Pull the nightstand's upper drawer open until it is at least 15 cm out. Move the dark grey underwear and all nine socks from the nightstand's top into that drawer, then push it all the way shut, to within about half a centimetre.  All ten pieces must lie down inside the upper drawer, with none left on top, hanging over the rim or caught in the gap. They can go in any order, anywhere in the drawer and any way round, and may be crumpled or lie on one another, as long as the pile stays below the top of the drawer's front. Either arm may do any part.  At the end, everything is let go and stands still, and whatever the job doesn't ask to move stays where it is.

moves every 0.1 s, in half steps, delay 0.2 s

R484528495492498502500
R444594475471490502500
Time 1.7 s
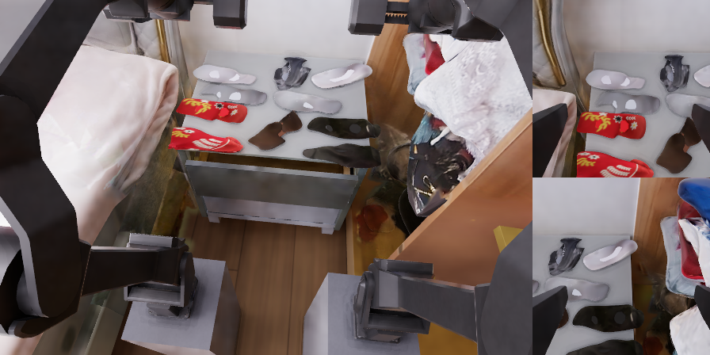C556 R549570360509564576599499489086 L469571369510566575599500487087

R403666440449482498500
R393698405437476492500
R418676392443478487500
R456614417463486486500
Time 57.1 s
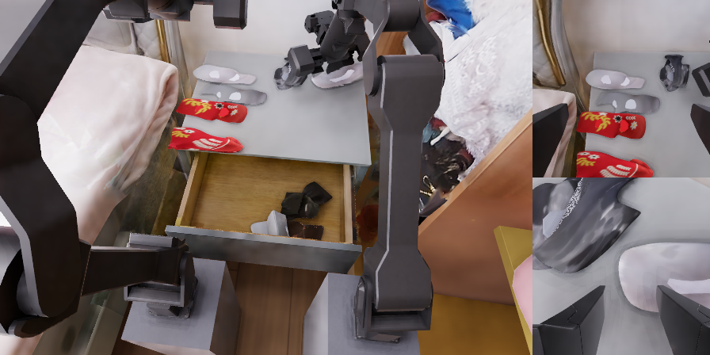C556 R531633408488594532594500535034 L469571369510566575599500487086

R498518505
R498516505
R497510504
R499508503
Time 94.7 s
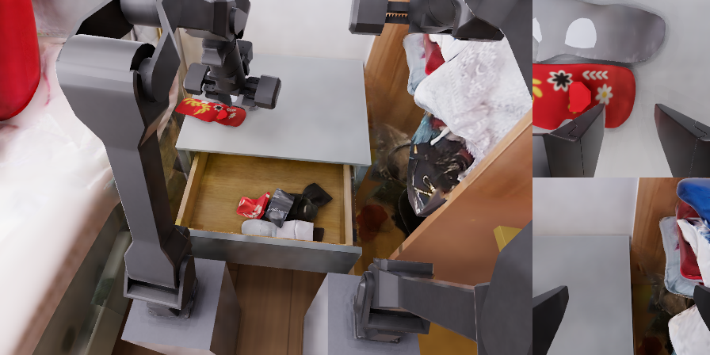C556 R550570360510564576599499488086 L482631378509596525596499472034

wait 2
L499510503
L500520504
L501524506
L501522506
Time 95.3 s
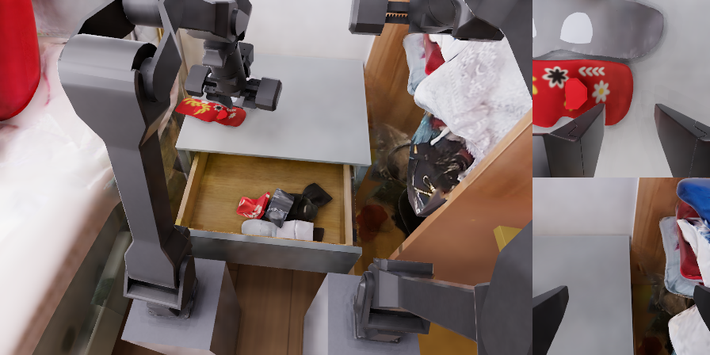C556 R550570360510564576599499488086 L482632378508597524596499472034

L500518504
L499516503
L499514503
L501514502
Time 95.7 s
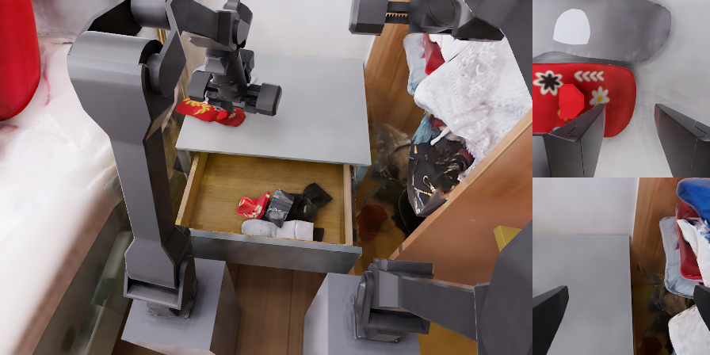C556 R550570360510564576599499488086 L482636379508597524596499472034

L502512504
L502510504
L501510502
L500506500500502500466
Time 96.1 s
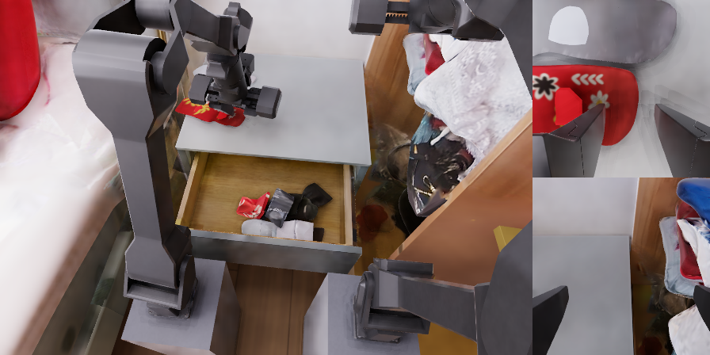C556 R550570360510564576599499488086 L482638379508597524596499472034

L500502500500502500466
L500502500500500500481
L501502497498500501492
L501502497498500501492
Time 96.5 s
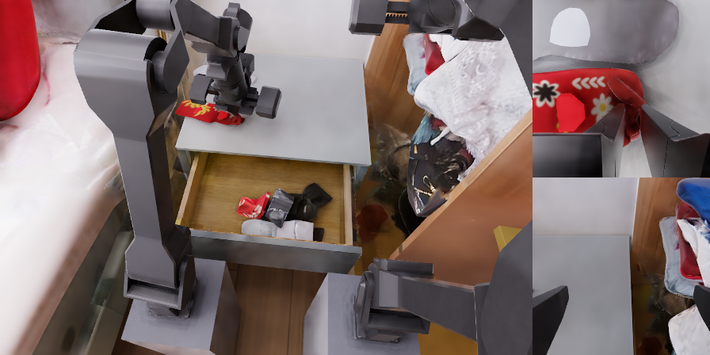C556 R550570360510564576599499488086 L482639380509596525596499472008

L499502498500500500492
L499490498
L500478500
L501470502
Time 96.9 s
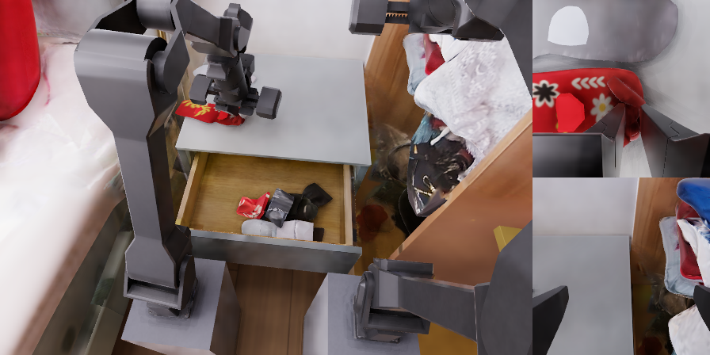C556 R550570360510564576599499488086 L482639380509596525596499472008

L501480502
L501490502
hold
hold
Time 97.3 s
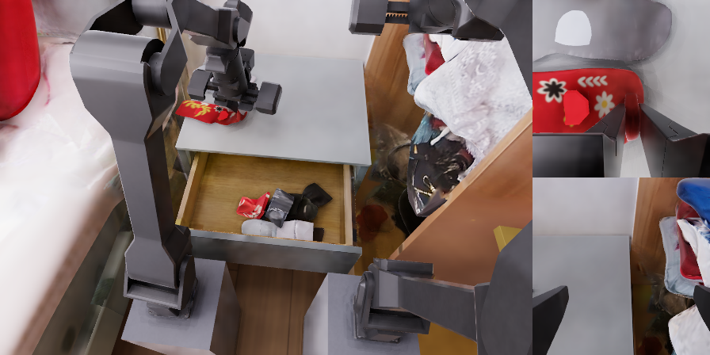C556 R550570360510564576599499488086 L482636379508597524596499472007

hold
hold
hold
hold
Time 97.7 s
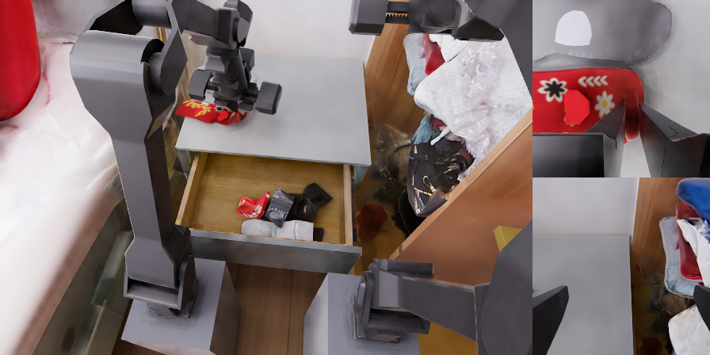C556 R550570360510564576599499488086 L482635379508597524596499472007

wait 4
L501492493
L502468470498504501493
L505438432496506502493
L502418402496508505493
L498416377494508506493
L491420367494508506493
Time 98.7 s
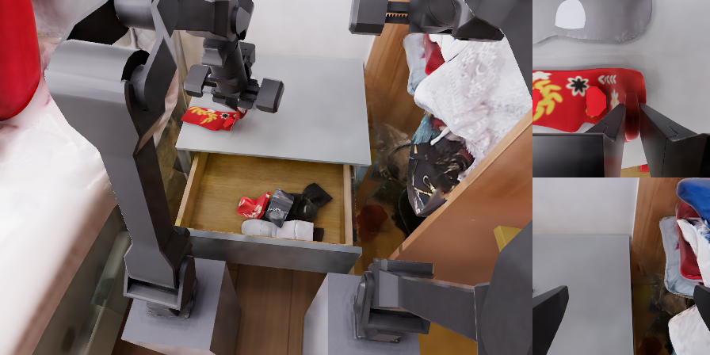C556 R550570360510564576599499488086 L483626371509597523595499469007

L485432365496508505493
L479448375496508505493
L481466399496508505493
L487484437497504504493
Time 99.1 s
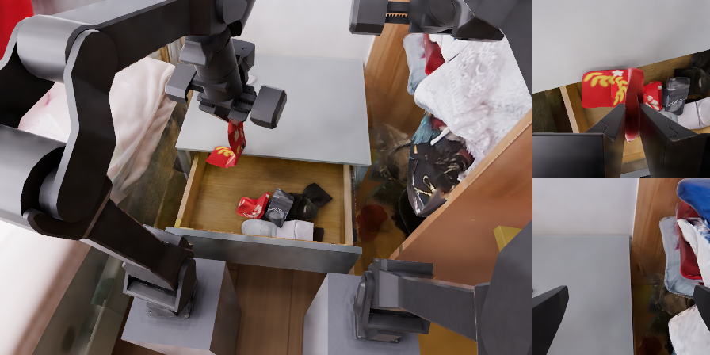C556 R550570360510564576599499488086 L482611349507598520593501464007

L493496474
L497500495
hold
hold
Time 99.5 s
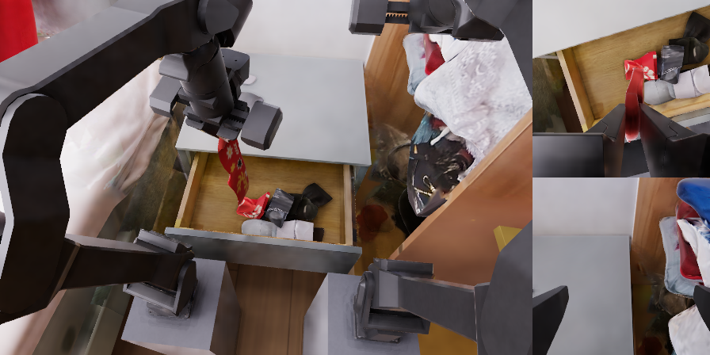C556 R550570360510564576599499488086 L479606335506598519592502461007

hold
hold
hold
hold
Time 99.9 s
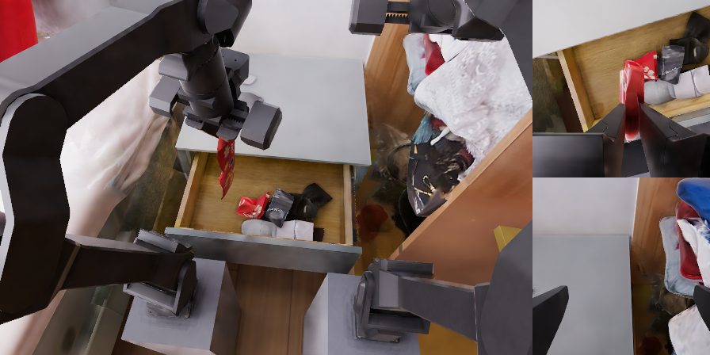C556 R550570360510564576599499488086 L479606335506598519592502461007

hold
hold
hold
hold
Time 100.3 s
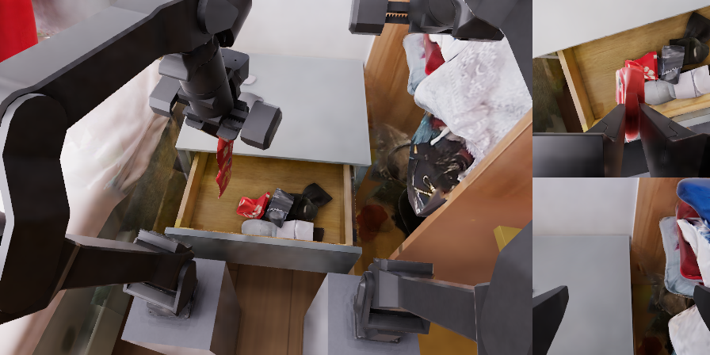C556 R550570360510564576599499488086 L479606335506598519592502461007

hold
hold
hold
hold
